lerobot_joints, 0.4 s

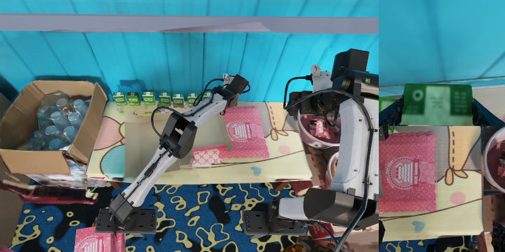R joints -14 77 99 -84 -5 -11, 277 -310 318, 47 -1 -88, -3 -100 0, 94. L joints -41 157 146 -39 -26 -26, 544 -119 64, 71 -5 -70, -10 -99 -3, 49. Camera -147 49 854, 55 -1 -83, 1 -100 1
{"right_j1.pos": -14.0, "right_j2.pos": 77.5, "right_j3.pos": 99.3, "right_j4.pos": -83.9, "right_j5.pos": -5.4, "right_j6.pos": -11.4, "right_grip.pos": 100, "left_j1.pos": -41.5, "left_j2.pos": 157.2, "left_j3.pos": 145.6, "left_j4.pos": -39.3, "left_j5.pos": -25.8, "left_j6.pos": -26.1, "left_grip.pos": 52}

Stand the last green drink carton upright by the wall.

{"right_j1.pos": -14.0, "right_j2.pos": 77.5, "right_j3.pos": 99.3, "right_j4.pos": -83.9, "right_j5.pos": -5.4, "right_j6.pos": -11.4, "right_grip.pos": 100, "left_j1.pos": -41.9, "left_j2.pos": 154.7, "left_j3.pos": 140.4, "left_j4.pos": -33.4, "left_j5.pos": -27.8, "left_j6.pos": -26.3, "left_grip.pos": 45}
